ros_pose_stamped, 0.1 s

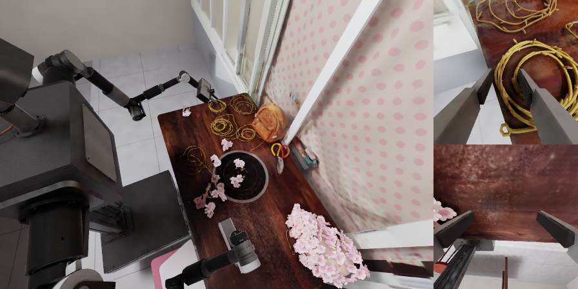R 386 -411 103, -2 2 -100, 1 -100 -2, 82. L 696 445 16, 64 -31 -71, -44 -90 0, 33. Camera 315 -433 971, 21 48 -85, 92 -40 0
right_pose: {position: {x: 0.3865, y: -0.4113, z: 0.1026}, orientation: {x: -1.000, y: -0.006, z: 0.010, w: 0.009}}
right_gripper: {position: 0.0819}
left_pose: {position: {x: 0.6963, y: 0.4449, z: 0.0160}, orientation: {x: 0.900, y: -0.206, z: 0.374, w: 0.088}}
left_gripper: {position: 0.0329}

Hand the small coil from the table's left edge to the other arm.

right_pose: {position: {x: 0.3865, y: -0.4112, z: 0.1026}, orientation: {x: -1.000, y: -0.006, z: 0.010, w: 0.009}}
left_pose: {position: {x: 0.6959, y: 0.4447, z: 0.0254}, orientation: {x: 0.900, y: -0.207, z: 0.374, w: 0.088}}
left_gripper: {position: 0.0240}
